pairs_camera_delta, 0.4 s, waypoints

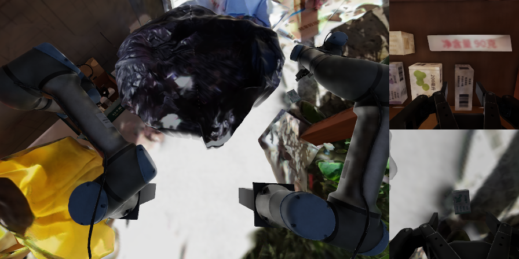R 687 -325 1121, 2 34 94, 94 -32 9, 82. L -617 -196 1211, 1 27 96, 64 -75 20, 52. Camera 1183, -2 -28 -96

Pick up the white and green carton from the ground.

R: position x=+14 y=+41 z=+90 rotation rx=-0.8 ry=-0.6 rz=-7.3 grip=-1 | L: position x=+0 y=+0 z=+0 grip=-1
